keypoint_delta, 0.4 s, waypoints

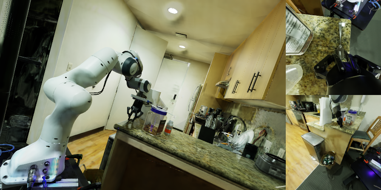R 5 313 1169, -11 90 -43, -97 -1 23, 32. Camera 328, 3 9 100, 95 -30 0

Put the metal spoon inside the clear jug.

R499470497481504515543507502
